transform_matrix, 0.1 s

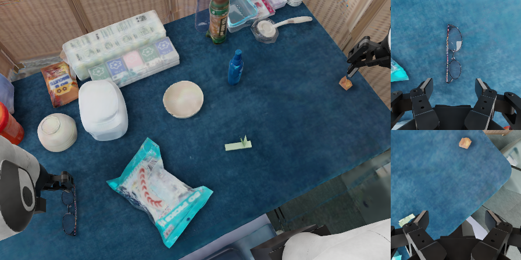R 295 -491 274, 0 0 -100, -70 -71 0, 85. L 411 256 108, 0 1 -100, 26 97 1, 64. Camera 136 4 836, 35 -16 -92, -42 -91 0
right matrix: 0.712 -0.702 -0.001 0.295 -0.702 -0.712 0.000 -0.491 0.000 0.001 -1.000 0.274; gripper: 0.085
left matrix: -0.965 0.262 0.000 0.411 0.262 0.965 0.006 0.256 0.001 0.005 -1.000 0.108; gripper: 0.064

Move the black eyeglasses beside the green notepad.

right matrix: 0.711 -0.703 0.001 0.295 -0.703 -0.711 0.001 -0.491 0.000 -0.001 -1.000 0.274
left matrix: -0.965 0.261 0.002 0.411 0.261 0.965 0.004 0.256 -0.001 0.004 -1.000 0.101
